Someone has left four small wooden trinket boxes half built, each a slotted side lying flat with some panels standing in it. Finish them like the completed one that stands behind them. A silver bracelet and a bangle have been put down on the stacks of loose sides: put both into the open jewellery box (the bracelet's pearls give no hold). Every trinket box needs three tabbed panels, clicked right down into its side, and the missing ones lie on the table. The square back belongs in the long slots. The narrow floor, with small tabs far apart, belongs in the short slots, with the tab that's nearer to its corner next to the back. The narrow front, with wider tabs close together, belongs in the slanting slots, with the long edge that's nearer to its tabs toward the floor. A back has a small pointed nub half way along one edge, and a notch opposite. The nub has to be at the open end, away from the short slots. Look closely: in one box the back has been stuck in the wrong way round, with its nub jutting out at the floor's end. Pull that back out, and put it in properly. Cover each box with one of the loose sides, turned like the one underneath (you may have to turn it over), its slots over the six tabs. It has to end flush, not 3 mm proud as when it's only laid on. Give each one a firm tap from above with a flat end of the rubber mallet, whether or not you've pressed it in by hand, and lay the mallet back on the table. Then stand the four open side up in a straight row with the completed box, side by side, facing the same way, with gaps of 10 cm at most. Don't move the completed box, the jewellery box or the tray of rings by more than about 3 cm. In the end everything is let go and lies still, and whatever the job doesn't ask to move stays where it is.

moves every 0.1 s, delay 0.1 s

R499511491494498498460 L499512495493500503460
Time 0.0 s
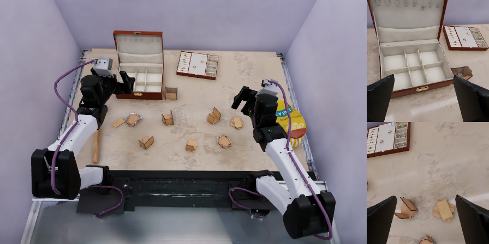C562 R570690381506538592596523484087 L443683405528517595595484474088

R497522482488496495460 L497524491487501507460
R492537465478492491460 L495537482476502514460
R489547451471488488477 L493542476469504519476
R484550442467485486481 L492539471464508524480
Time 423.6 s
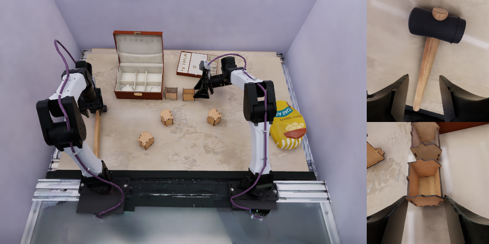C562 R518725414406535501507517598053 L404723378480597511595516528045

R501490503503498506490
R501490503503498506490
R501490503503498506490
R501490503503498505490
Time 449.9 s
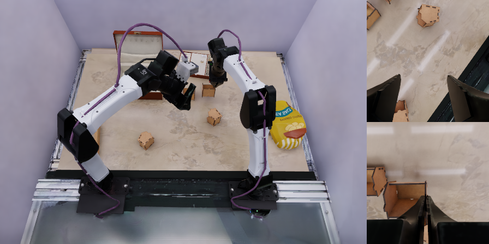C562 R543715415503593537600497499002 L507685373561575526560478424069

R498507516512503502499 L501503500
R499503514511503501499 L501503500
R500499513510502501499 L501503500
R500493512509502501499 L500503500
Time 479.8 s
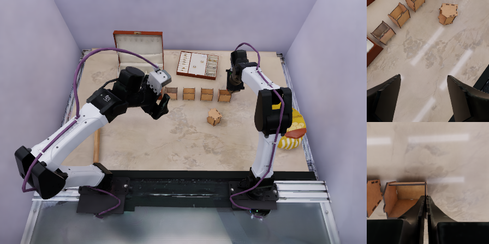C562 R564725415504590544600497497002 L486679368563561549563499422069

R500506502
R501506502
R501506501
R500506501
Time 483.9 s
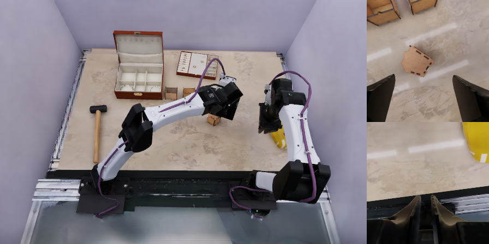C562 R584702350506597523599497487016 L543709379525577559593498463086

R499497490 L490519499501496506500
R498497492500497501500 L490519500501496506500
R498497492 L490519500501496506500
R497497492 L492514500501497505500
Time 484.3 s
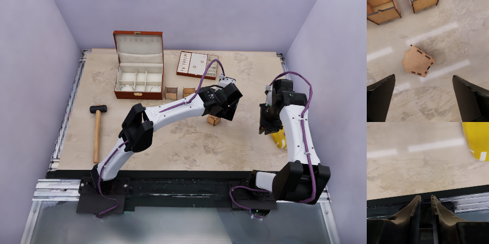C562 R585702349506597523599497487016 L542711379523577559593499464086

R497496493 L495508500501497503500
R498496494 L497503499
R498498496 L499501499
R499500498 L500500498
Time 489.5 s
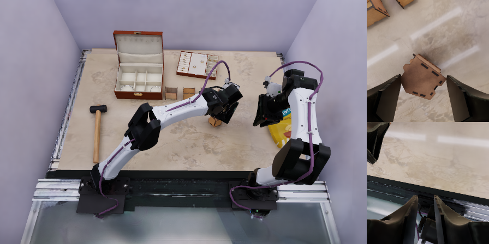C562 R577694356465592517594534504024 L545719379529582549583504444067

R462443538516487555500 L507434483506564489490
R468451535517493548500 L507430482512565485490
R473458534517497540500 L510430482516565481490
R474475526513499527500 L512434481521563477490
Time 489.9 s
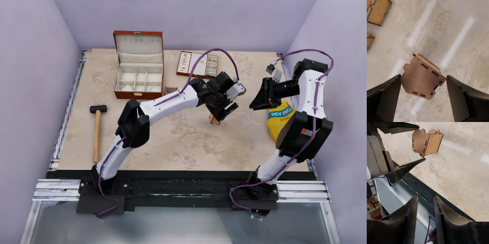C562 R571685370427566520569570518024 L545708376553581526542502409067

R474488520509500516500 L511437480524562475490
R476494511506499508500 L509439480527558472490
R476499504502499505500 L509436481529556469490
R479495498501499505500 L507438483528548469490
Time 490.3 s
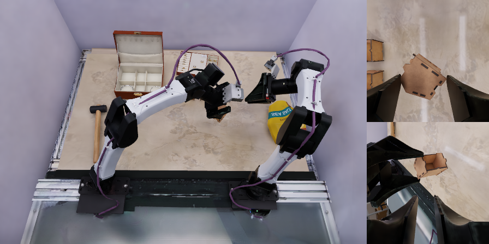C562 R566685376420554524559578522024 L546697372573568503491514401067

R483491495501499505500 L505441485526542470490
R487486494502499504500 L503450487522533475490
R488484494503499504500 L501458489518526479490
R489483494503499504500 L500465490513519483490
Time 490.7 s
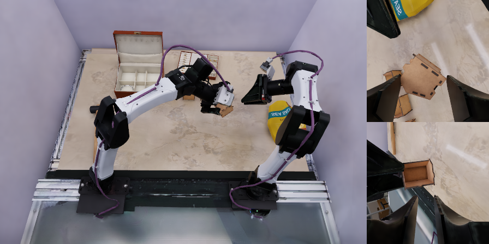C562 R564687376419554523559578521024 L547687370584553487463537415067

R489484494503499504500 L499470490509514486490
R489484494503499504500 L499471491507510488490
R489485494503499504500 L498472493506508490490
R490486494503499504500 L498473493504506491490
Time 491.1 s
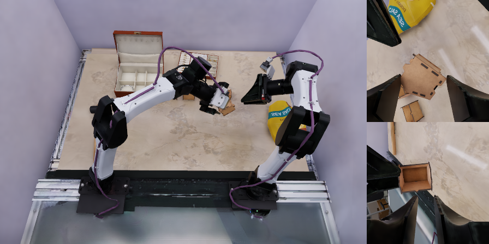C562 R563686376419554523558578522024 L548686369585548482457545422067

R493490496502499503500 L498473494503505492490
R497496498 L498474494503504492490
L498474493502504493490
R500502499 L498475493502504493490
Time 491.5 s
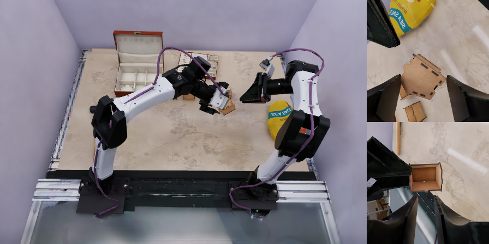C562 R561682375417551525556579525024 L548685369586548481457547423067

R500502499 L498477494502504493490
R501503499 L499484496501503495490
R501503500 L500494498
R501503500 L501504500
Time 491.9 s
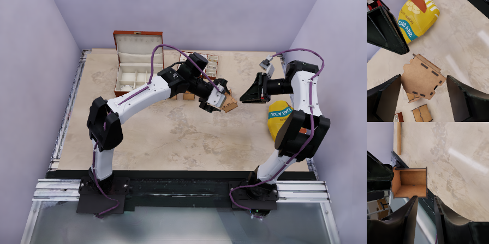C562 R561682375417550525556579525024 L547677368588542479458552426067

R501503501 L501508500
R501503501 L501508501
R501503501 L501508501
R501503501 L501508501
R501502501 L501508501
R501502501 L501508501
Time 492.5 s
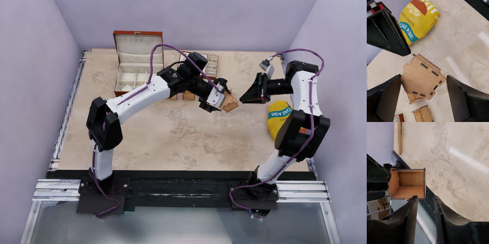C562 R561682375417550524556580524024 L547677367589541478458552426067

L501508501
L501507501
L500506501
L500504501
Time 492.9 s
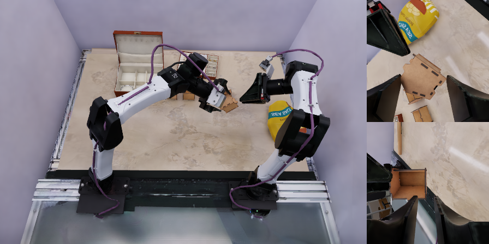C562 R561683375417550524555580524024 L547678368588542478457552426067

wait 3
R497503504500501499500
R493506509500503498500
R488509509500503498500
R484511509500503498500
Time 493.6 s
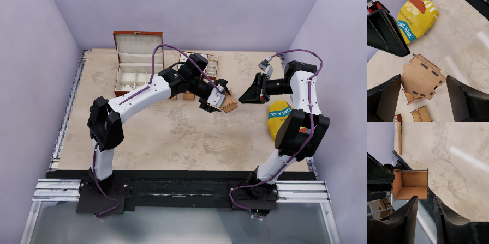C562 R560684375417551523555580522024 L547678368588542478457551426067

R485507507502502498500
R487503506503502498500
R491498503504502498500
R493497501503501498500
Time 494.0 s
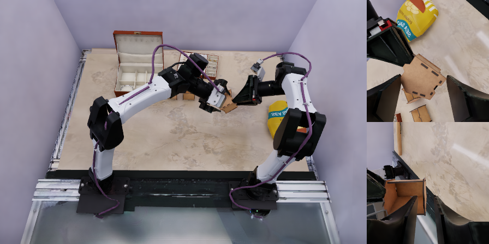C562 R555688376417551521555581520024 L547679368588542478457551425067

R497495500503501498500
R499495500503501498500
R500495500503502498500
R500495500503502498500
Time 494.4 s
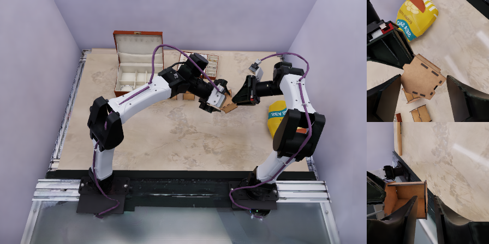C562 R553689376416551521554581520024 L547679368588542478457551425067

R500495500503502497500
R500494500504501497500
R500494500504501498500
R500496501
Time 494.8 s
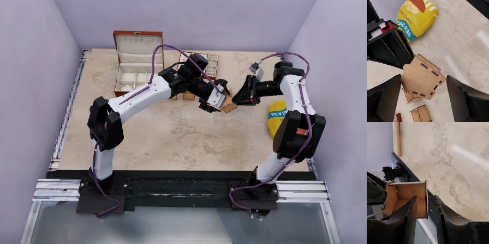C562 R553688376417552523556580521024 L547679368588542478457551425067

hold
R500503501
R500503500
R500502500
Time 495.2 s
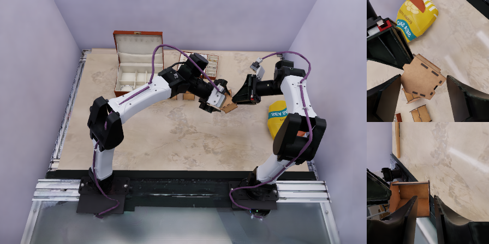C562 R553687376418552524557579522024 L547679368588542478457551425067

hold
R500501500500500500476
R500501500500500500476
R500501500500500500485
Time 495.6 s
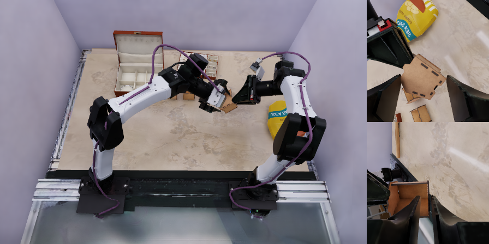C562 R554688376419553524557579522009 L547679368588542478457551425067

R498497499
R498497499
R498497499
R498497499
R498497499
R498497499
R498497500
R498497500
R498498500
R498498500
R498498500
R498498500
R498498500
R499498500
R499498500
R499498500
R499498500
R499498500
R499498500 L500499500501500500519
R499498500 L500499500501500500519
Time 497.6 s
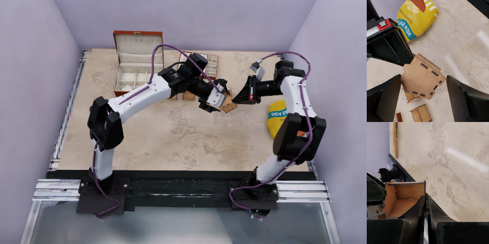C562 R554688377419553525558578522002 L547679368588542479457551425068

R499498500 L500500500501500500519
R502503501
R505507501499501495499
R506508502499501494499
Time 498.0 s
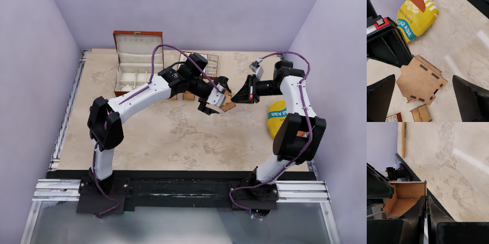C562 R552686376415548524553582523002 L547679368588542479457551425085

R506507502499501494499
R506507502499501495499 L500500499
R505506502499501495499
R504504502500501497499 L492498499499501501500
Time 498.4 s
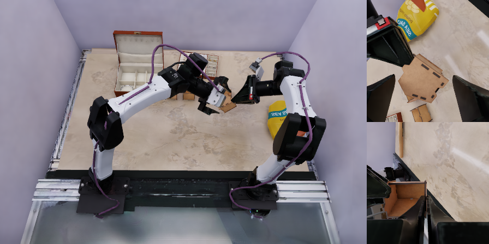C562 R553687376417550524555581522002 L547679368588543479457551425085

R503503502 L485495498
R502501502 L476491500
L469486501
R501501501500500499499 L468482501
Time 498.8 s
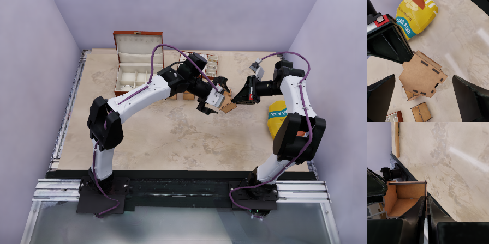C562 R553688376418552524557579522002 L545679369587544479457551426085

R501501500 L472480498498502499500
R507503503498501493499 L481483494498503498500
R514505506496502487499 L487486493498503498500
R528505517496505476499 L490487492498502498500
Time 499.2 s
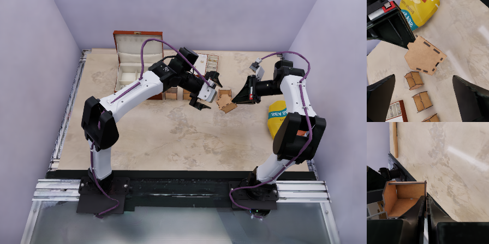C562 R554688377420555524559578521002 L539677372588545481458552426085

R539505525495507467499 L492487492498502498500
R549501536496510460499 L493487491498502498500
R555498542497513456499 L493488491498502498500
R556496545499516455499 L493489492497502498500
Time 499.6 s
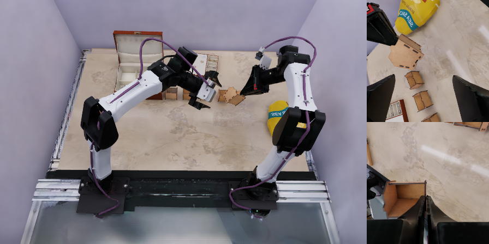C562 R565686388441575529580557517002 L538676373588544481458552426085

R557494545500518455499 L493489492497502498500
R555492551504520458499 L494490492498502498500
R554489558509521460499 L496494494
R541505556512518470499 L498499496
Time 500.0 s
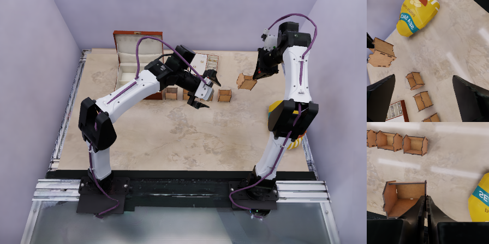C562 R580682405480590539598519507002 L537673371588542480458553426085

R529520553515514478499 L499505499
R515540535511508488499 L500508500
R506549526510504495499 L500507501
R502543516511502497499 L501506502
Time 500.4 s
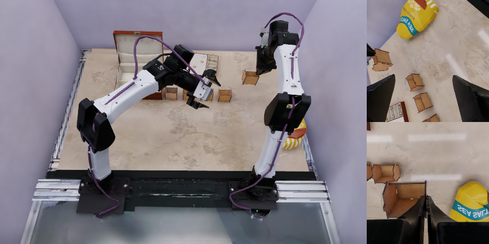C562 R587695416500591541600500498002 L536672370588542479458552426085

R501531514513502498499 L501504502
R501519513514502498499 L501503502
R502516513513502498499 L501503502
R501514511511502498499 L501503502
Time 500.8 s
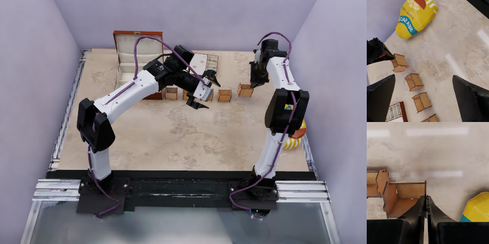C562 R587714414501592539600500498002 L536672370588542479457552426085

R501513508509502498499 L501503502
R501508507509502498499 L501503502
R501505506508502498499 L501503502
R501501504506502498499 L501503502
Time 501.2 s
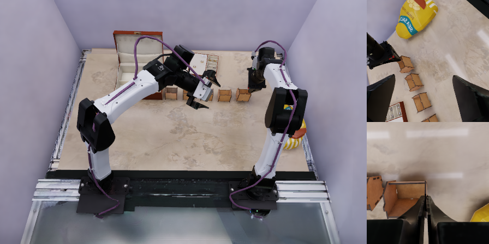C562 R587723414501592540600500498002 L536672370588542479457552426085

R501497503506502498499 L501503502
R501494504506502498499 L501503502
R501494503505501498499 L501502502
R501492503505501498499
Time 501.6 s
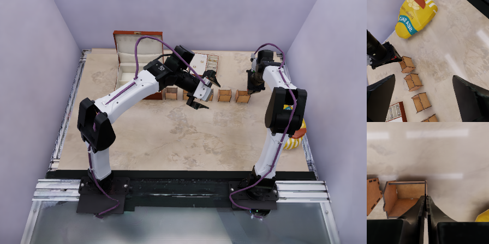C562 R587725414501592540600500498002 L536673370588542478457551426085

R501491503505501498499
R501491503505501498499
R501491503505501498499
R501491503505501498499
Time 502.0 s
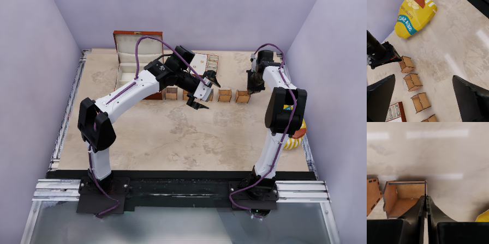C562 R587725414501591541600500498002 L536673370588542478457551425085

R501491503504501498499
R501492503503501499499
R501494503
R500497501
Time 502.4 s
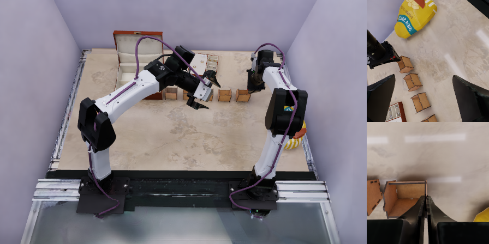C562 R587724415503590544600499497002 L536673370588542478457551425085

hold
hold
hold
hold
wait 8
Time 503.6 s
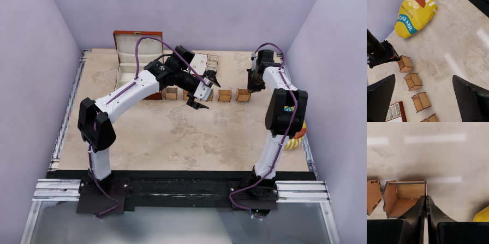C562 R587723414503590544600499496002 L536673370588542479457551426085

hold
hold
hold
hold
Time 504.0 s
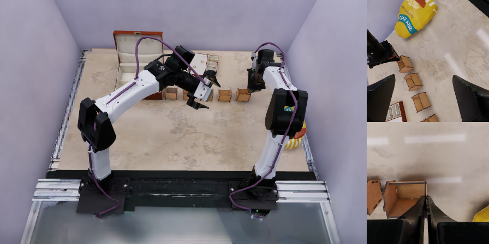C562 R587723415503590544600499496002 L536673370588542479457551426085

hold
R499502500501501500499
R498504500502501499499
R498507500
R498510499
R499512496
R500512496
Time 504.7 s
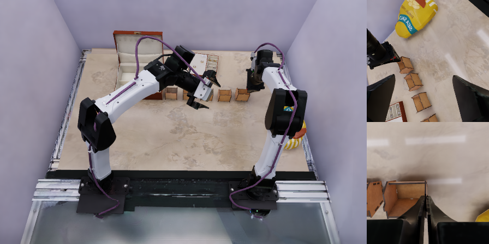C562 R586724415503589545600499496002 L536673370588542479457551426085

R501508497
R501505498
R501504498
R501504497
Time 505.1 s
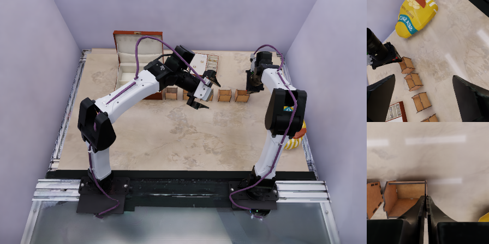C562 R586725415503589545600499496002 L536673370588542479457552426085

R501505497
R501504497
R501504497
R501504497
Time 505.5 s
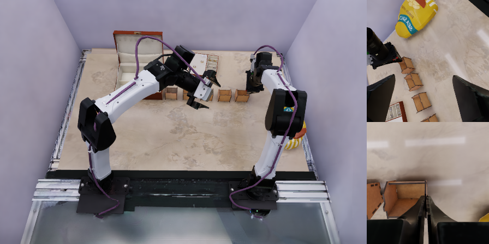C562 R586726415503588547600498496002 L536673370588542479457552426085

R501504498
R501503498
R501504498
R501504498
R501503498
R501503498
R501503498
R501503498
R501503498
R501503498
R500503498
R501503498
R500503498
R500503498
R500503498
R500503498
R500503498
R500503498499500499515 L491504502496493504500
R500503498499500499515 L482508504493485508500
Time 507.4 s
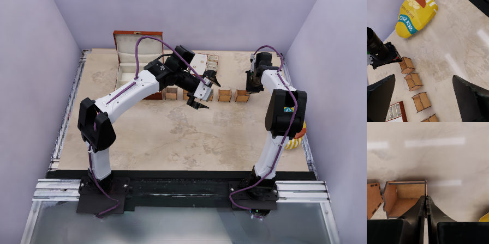C562 R586725415504588547600498496003 L536673371588542479458551425085

R500503497498500500513 L458515501486472514500
L435521495480461519500
R497493503500499502500 L417520488476453521500
R497489502 L410518486475449521500
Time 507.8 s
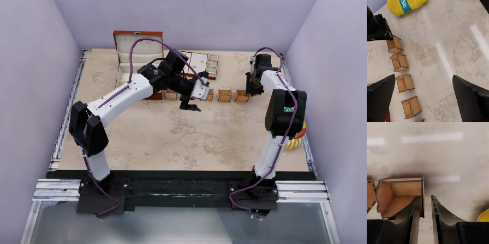C562 R587727412506590543600496495016 L525679371585552494471537412085

R497481501500499502500 L407524482473447520500
R497473502500499502500 L406533480471447521500
R497459504 L405538478470447520500
R497449505502499502500 L406537476471447519500
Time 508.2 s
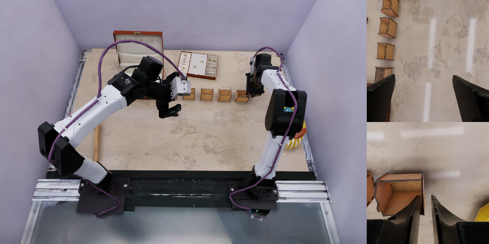C562 R587726410506592540600496495016 L499681368573566520513516402085

R497450492 L406536474472447518500
R496452479 L407534472473447517500
R496460452499501502500 L409533473474448515500
R495463433498502503500 L410534472475448515500
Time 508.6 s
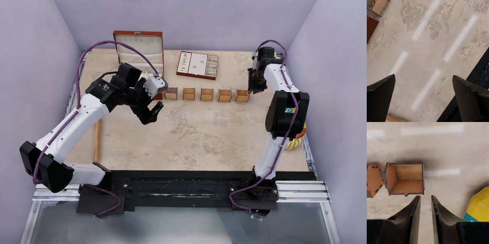C562 R587717408506592538600496495016 L472687364549580535558500419085

R495467418495502503500 L411534472476449514500
R496471412494503503500 L413532472477450514500
R496475412493503503500 L420529474480454512500
R496478410492504504500 L428527475482459511500
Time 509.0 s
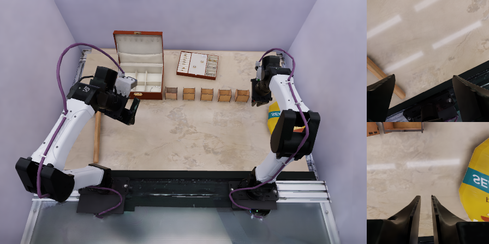C562 R585709384505595531600496495016 L445694360521590537591495459085

R498481417493504504500 L443523476485468509500
R498482424494505504500 L455520478488474507500
R497486439495504503500 L468517481490482506500
R496489451496503503500 L476516483490486504500
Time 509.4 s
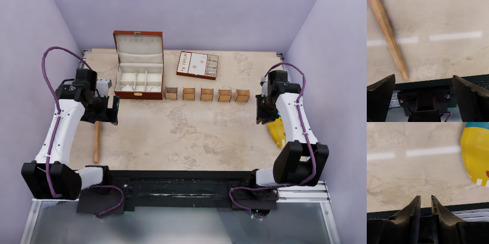C562 R585704359505597525600496493016 L427698357504594533600499493085

R496492465498503503500 L484513484491491503500
R498494474499503503500 L488513485492493502500
R498495483501503503500 L493513485492496502500
R499495490502502503500 L496513486492497502500
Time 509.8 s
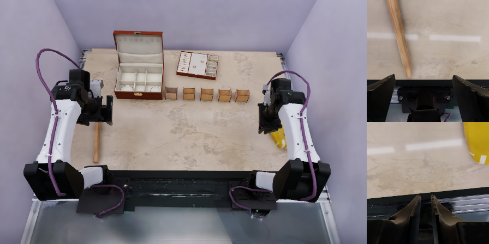C562 R585702349505597522600496491016 L422699356499595531600500503085

R498496494502502503500 L498512486492499502500
R498496496502502503500 L498512486492499502500
R497496497502501503500 L498512486492499502500
R497496498502501503500 L498512486492499502500
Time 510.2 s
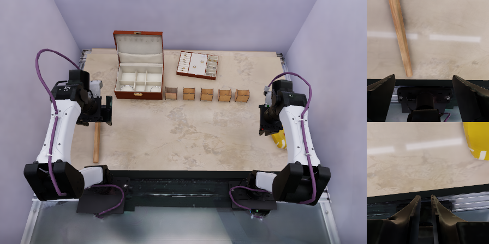C562 R585702348506597522599496491016 L422699356499595531600500504085

R497496498502501503500 L498510488493499501500
R497496498502501503500 L499506492495499501500
R498496499502501502500 L499503496
R498497499
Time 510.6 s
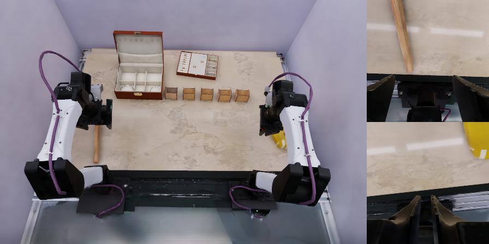C562 R585701347505597522599497490016 L421702353497597525600502505085

R498499500
hold
hold
hold
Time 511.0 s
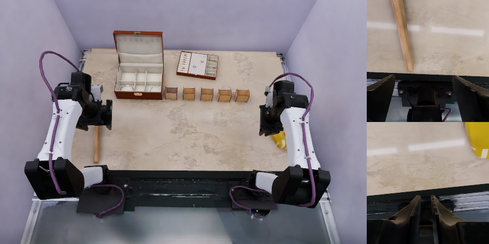C562 R584701347504597523599498490016 L421702352497597524600502505085

hold
hold
hold
hold
